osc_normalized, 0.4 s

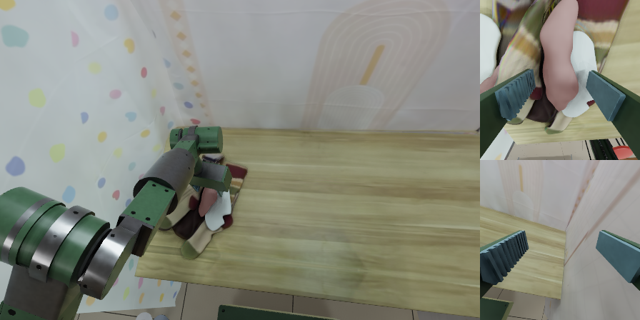R 263 -469 351, 92 1 -40, 13 -95 28, 86. L 485 226 56, 1 0 -100, -15 -99 0, 66. Camera 221 16 817, 42 15 -89, 11 -99 -12

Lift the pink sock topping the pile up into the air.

[0.000, 0.000, 0.000, 0.000, 0.000, 0.000, -1.00, -0.002, 0.004, -0.101, 0.004, 0.011, 0.001, -0.30]
